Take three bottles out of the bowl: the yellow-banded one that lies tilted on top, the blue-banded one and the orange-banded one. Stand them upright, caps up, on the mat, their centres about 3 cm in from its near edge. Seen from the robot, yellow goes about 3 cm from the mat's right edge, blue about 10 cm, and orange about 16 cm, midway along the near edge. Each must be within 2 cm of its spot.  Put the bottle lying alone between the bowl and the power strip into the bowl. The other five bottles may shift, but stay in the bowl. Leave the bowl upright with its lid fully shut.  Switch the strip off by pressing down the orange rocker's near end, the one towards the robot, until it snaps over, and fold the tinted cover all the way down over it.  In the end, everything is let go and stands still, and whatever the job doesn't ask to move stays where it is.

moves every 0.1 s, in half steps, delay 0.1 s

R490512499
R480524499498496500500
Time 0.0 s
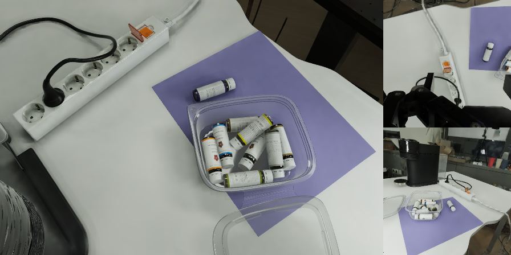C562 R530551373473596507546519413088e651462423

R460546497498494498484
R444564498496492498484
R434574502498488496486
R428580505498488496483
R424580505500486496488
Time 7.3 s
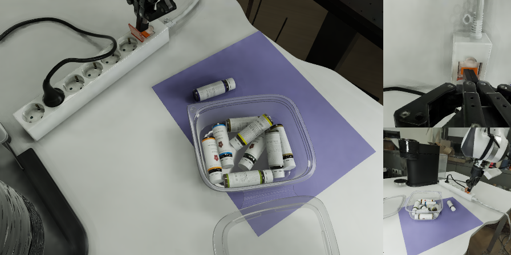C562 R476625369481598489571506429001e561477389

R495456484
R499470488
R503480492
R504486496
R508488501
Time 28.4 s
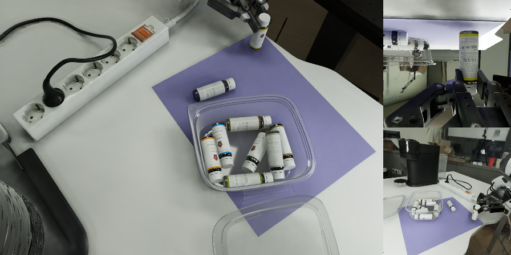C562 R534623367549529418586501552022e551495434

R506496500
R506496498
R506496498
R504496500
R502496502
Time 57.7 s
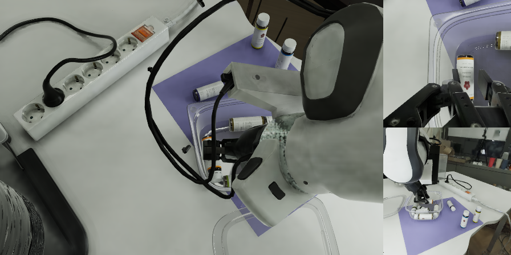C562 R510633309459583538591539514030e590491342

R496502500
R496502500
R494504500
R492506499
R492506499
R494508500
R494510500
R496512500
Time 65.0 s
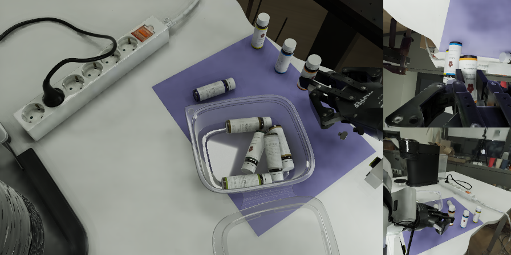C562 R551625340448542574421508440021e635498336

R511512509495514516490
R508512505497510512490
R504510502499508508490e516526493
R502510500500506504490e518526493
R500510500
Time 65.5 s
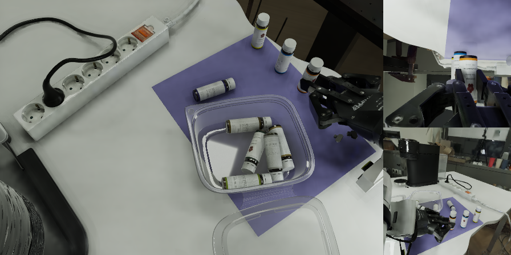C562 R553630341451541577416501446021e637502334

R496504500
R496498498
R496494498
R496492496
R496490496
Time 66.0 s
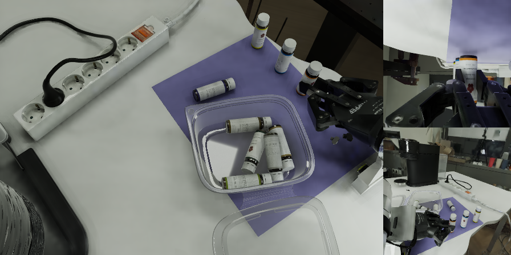C562 R553632342451540577416500446021e638505333

R496490498
R496490498
R498490500
R500494502
R502496504
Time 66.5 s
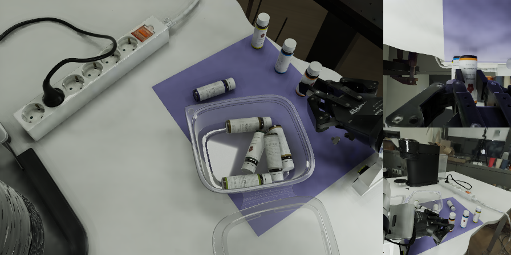C562 R553631341450540577416500446021e638505333

R502498504
R500498504
R500498504
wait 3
R502506502
R502510502
R502516502
R502520500
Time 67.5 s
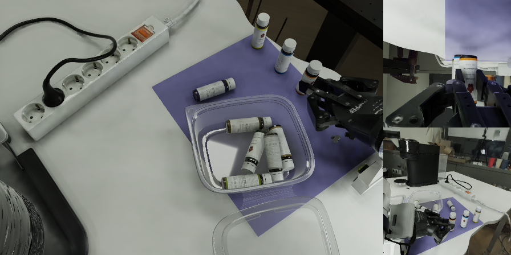C562 R553631341451540577416500446021e639505333

R502518498e510520497
R502518494e512518497
R501514492
R497512490
R493510488498496500514
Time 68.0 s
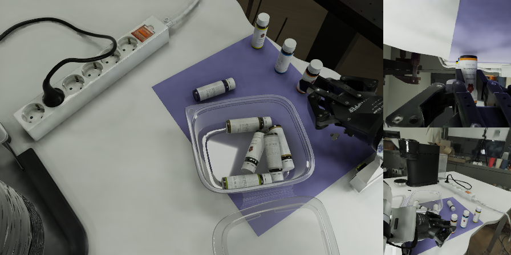C562 R554632343451539578415501447021e640507333

R493508488498498500511
R493508490498498500522
R495506492498498500515
R498506496498498500512
R500504500498500500507e512508501
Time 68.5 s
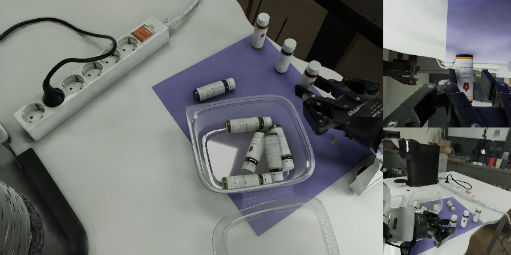C562 R553633341450539577416501446040e640508333

R502490500e514498505
R502476498
R506442494
R510414495
R512396501500496494500
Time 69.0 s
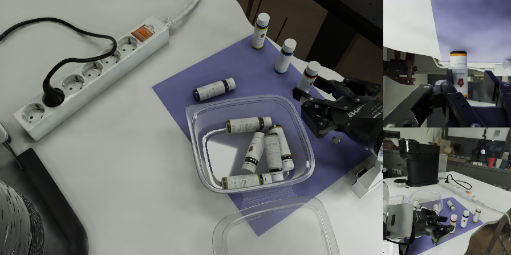C562 R551630339449540576417499445044e642507334

R514388507497494488500
R505400516493484480500
R496414526490476471500
R488434531486468465500
R486450535484464461500
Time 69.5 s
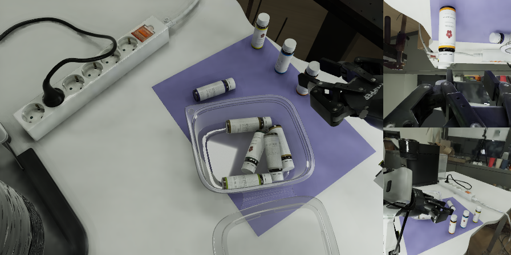C562 R548614336445545570422502437044e644494341

R486464535483462459500
R486474531481462457500
R484486527481462455500
R484496525481462455500
R483504521481462455500
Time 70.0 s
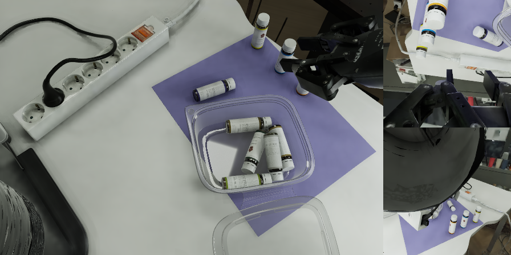C562 R539607339440561552441510420044e637477352

R483510519481462455500
R481514515481460455500
R477514513481460455500
R475514510481460455500e377444574
R474512506481462455500
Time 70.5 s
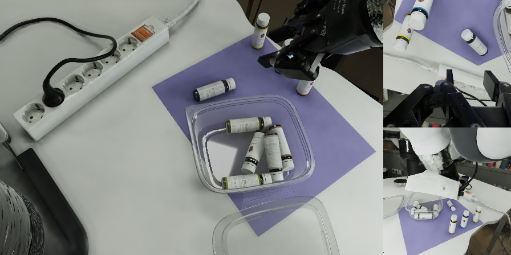C562 R528608341446579529468512406044e622467361

R474508502479462455495
R474506498479460457495
R474504492477458458500
R477500488476462460500
R483494483482470471500
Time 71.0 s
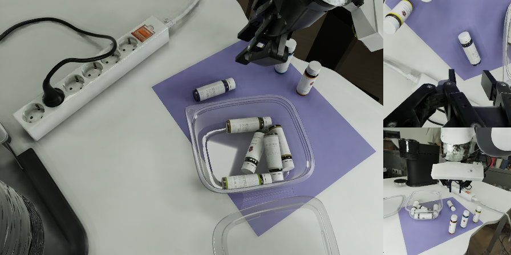C562 R520611344464593511493509401039e603463369

R485492481482472475500
R493490482485478481500
R495496484485476481500
R495496488487480485500
R491506491485474479500
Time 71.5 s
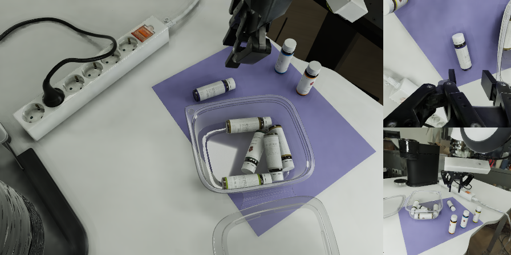C562 R516613342476597499508501400039e590462379

R488512493485470477500
R488510493487474479500
R486522495488470475500
R487534491488466471500
R489548487486464469500
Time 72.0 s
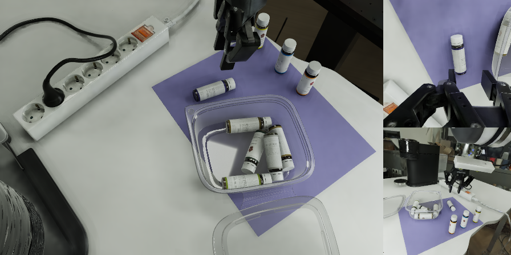C562 R514616343488599489522492403039e581464386

R487554485486466471500
R489546485487474477500
R493542482491484483500
R499532480493492490500
R505526480495496492500
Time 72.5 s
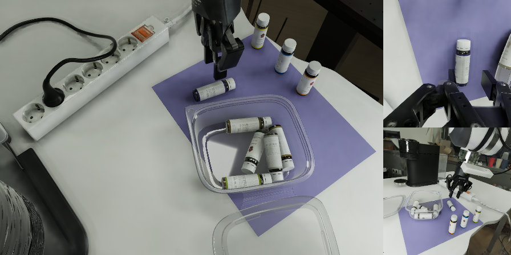C562 R511626343504598482537482409039e568471391

R507518482496498494500
R503514486
R501512488
R501512490
R499512490
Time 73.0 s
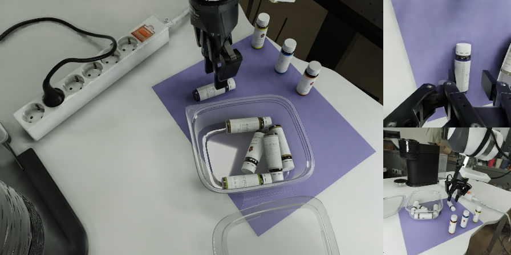C562 R512630342507598482537480409039e564474391

R499506492
R497502492
R496498494
R496496494
R496494494
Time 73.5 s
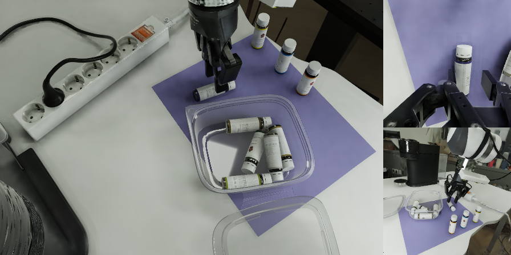C562 R512631342507598481537480409039e563475391

R496494494
R498494494
R500496496
R502496498
hold
hold
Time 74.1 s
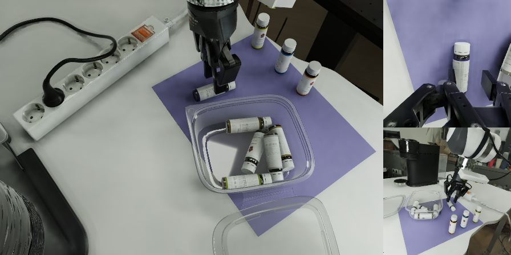C562 R512631341507598481537480409039e562475391

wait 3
R502510502
R502520502
R502528502
R502532502
R500532502
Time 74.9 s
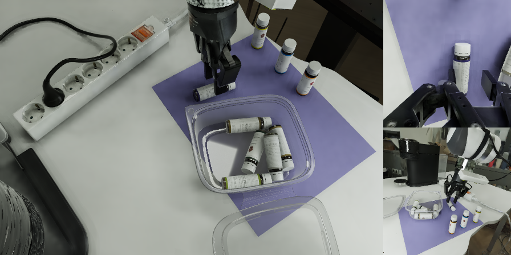C562 R512633341507598481537479409039e561476391

R498530502
R496528502
R492528499
R492524501
R490520501
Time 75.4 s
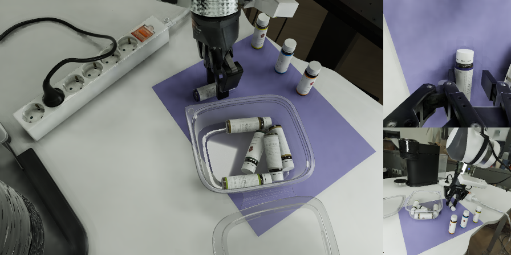C562 R513636341507598480537479409039e559478391

R490516501
R490512501
R490510501
R492508503
R494508502
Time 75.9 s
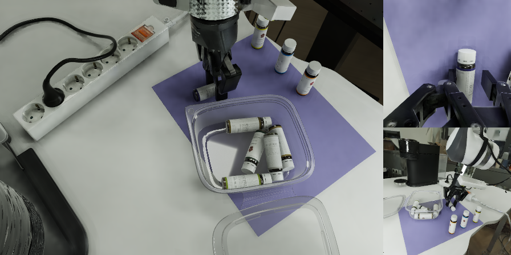C562 R512637341507598480537479409039e558480390

R496506500
R498504498
hold
hold
hold
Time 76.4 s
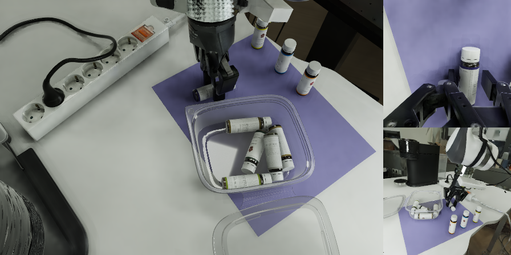C562 R512638341507598481537480409039e558480390

hold
hold
R502500500500502498461
R500500500500502498461
R502500500500502498463
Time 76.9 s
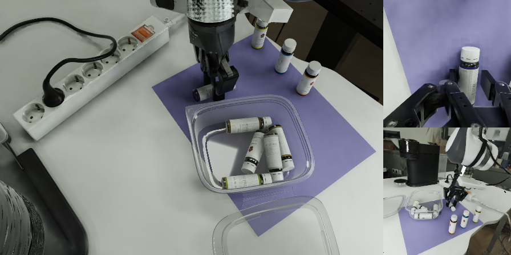C562 R511638341507598481537480409028e558480390

R502500500500500498473
R502498500500500498478
R502498498500500498479
R502488498500500498479
R502478498
R502442498
R502406500
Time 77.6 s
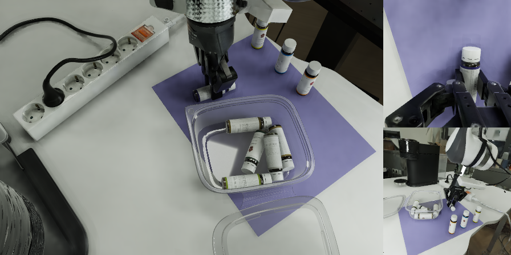C562 R511638341507598481537480409022e559480390

R504388496502486504490
R508382497504474506490
R516398495505460510490
R522416497505450512490
R525438492505444512490
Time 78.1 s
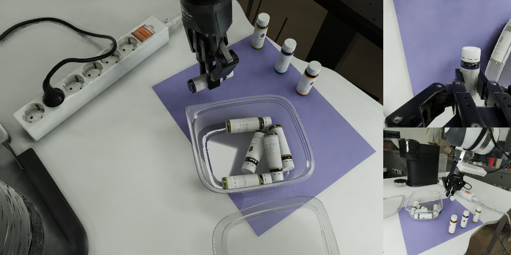C562 R509622337506598483550482415022e567472390

R525452486505442512490
R524466475507442512490
R522474467507440512490
R521480459507440512490
R515482455505440512490
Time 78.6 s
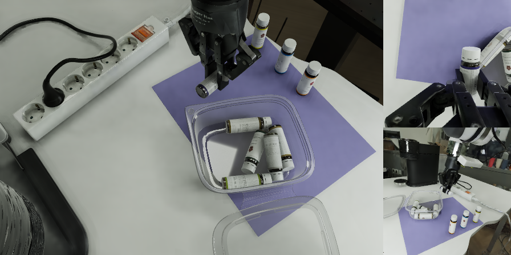C562 R512617331503599488576490436022e571469389

R509482452505440514490
R505484452505440514490
R503488452505440512490
R501490450505442512490
R501494450505442512490
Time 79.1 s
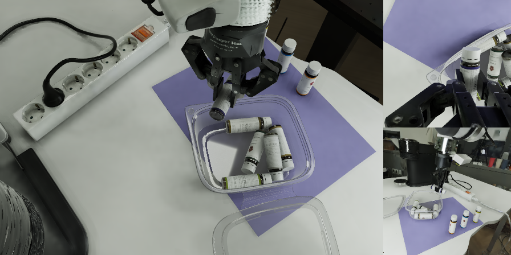C562 R513615322499600491592498461022e572469385

R499498448507440512490
R499504454507440512490
R499510458507440512490
R498522468505440512490
R496530476505440512490
